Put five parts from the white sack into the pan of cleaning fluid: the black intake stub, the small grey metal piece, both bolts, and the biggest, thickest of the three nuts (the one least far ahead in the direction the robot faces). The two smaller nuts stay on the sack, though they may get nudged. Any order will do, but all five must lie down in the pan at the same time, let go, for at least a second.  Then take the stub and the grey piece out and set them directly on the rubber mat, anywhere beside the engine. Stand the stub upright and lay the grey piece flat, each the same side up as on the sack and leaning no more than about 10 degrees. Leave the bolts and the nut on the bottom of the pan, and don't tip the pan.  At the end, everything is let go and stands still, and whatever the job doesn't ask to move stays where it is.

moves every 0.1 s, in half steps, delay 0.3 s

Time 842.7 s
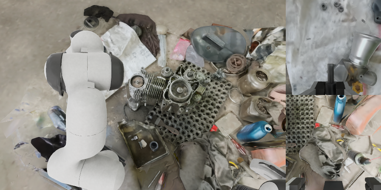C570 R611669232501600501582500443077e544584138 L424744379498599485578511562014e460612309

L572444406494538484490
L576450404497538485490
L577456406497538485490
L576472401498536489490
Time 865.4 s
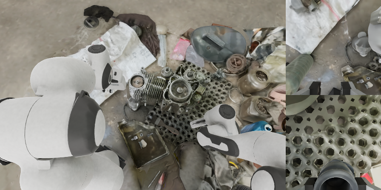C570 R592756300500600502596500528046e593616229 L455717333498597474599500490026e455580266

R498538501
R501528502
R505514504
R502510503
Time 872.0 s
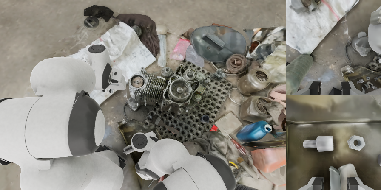C570 R498774269501600500591499542022e532625233 L455717333498597474599500490026e455580266

R500500500500500500493
hold
R500486500
R500470500
R507446503
R514436503
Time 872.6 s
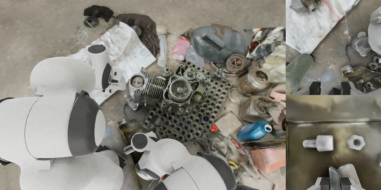C570 R498774268501600500591499542014e533624232 L455717333498597474599500490026e455580266

R549434513500502500490
R578440520
R610452528500504500490
R618462530
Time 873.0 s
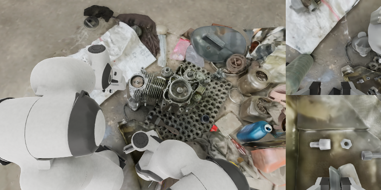C570 R500763270501600501591499541014e538616230 L455717333498597474599500490026e455580266

R619484527499504498490
R620498526
R620514526500504500490
R620522526501506502490
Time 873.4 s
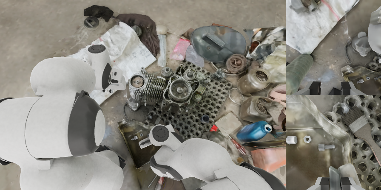C570 R523754276501600501592498539014e552607228 L455717333498597474599500490026e455580266

R612530524499504503490
R602530523
R579534522498502501490
R562540517
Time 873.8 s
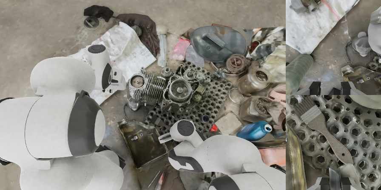C570 R549756281501600501594498535014e566609230 L455717333498597474599500490026e455580266

R528548510
R512550507
R499540503
R499528503
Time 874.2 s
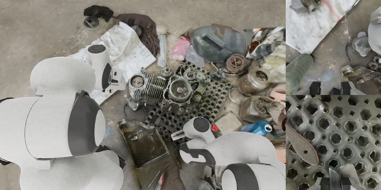C570 R565764285501600500594500533014e576616234 L455717333498597474599500490026e455580266

R502512503
R503508501
R501504502
hold
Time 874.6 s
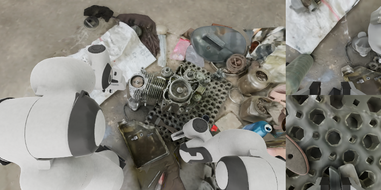C570 R566772285500600500594500533014e575622237 L455717333498597474599500490026e455580266

hold
hold
hold
R500500500500502500520
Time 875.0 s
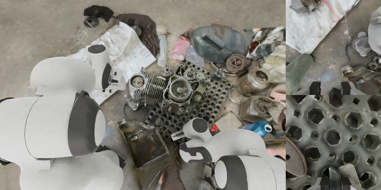C570 R566772285500600500594500533014e575623238 L455717333498597474599500490026e455580266

R500500500498502501520
R500486500498500501517
R500472500
R501438497
R497416492
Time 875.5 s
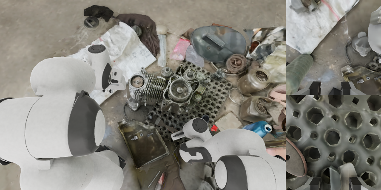C570 R566772285500600500594500533035e575622237 L455717333498597474599500490026e455580266

R496406483
R496410476
R493428476
R494440480
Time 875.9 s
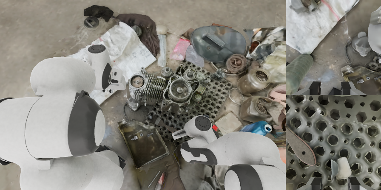C570 R566759285500600500594500533032e577612231 L455717333498597474599500490026e455580266

R496462486
R498474489
R500490493
R499496496
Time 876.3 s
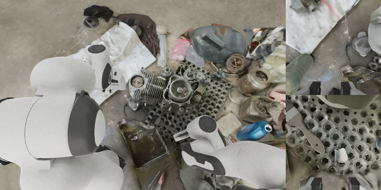C570 R565745282500600500594500533032e577600221 L455717333498597474599500490026e455580266

hold
hold
hold
hold
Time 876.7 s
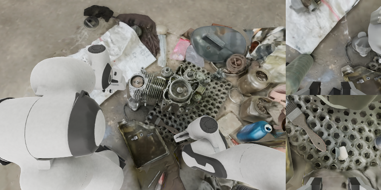C570 R565742281500600500594500533032e577598219 L455717333498597474599500490026e455580266

hold
hold
hold
hold
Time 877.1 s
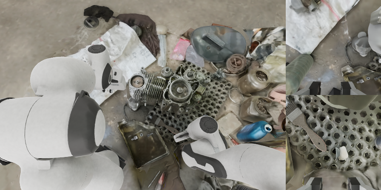C570 R564742281500600500594500533032e577598219 L455717333498597474599500490026e455580266

hold
hold
hold
hold
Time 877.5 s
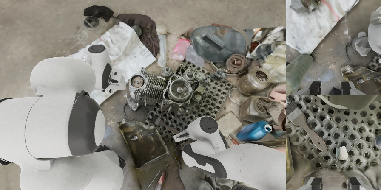C570 R564742280500600500594500533032e577598219 L455717333498597474599500490026e455580266

hold
hold
hold
hold
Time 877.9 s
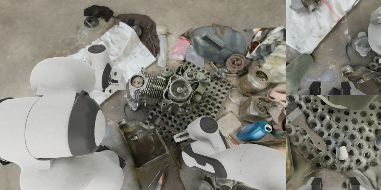C570 R565742280500600500594500533032e577598219 L455717333498597474599500490027e455580266

done
